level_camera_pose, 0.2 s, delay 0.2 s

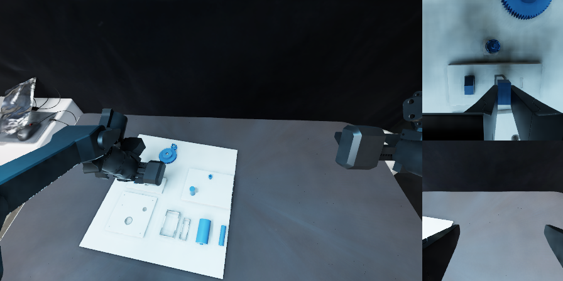R 288 256 198, -1 62 79, 100 3 0, 86. L -196 507 225, 17 98 14, 97 -15 -17, 9. Camera 557, 2 81 59, 100 -2 0
R572564299499562579600503500086 L451627306517598514597485483009

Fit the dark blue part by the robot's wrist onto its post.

L451629306516598514598486483000
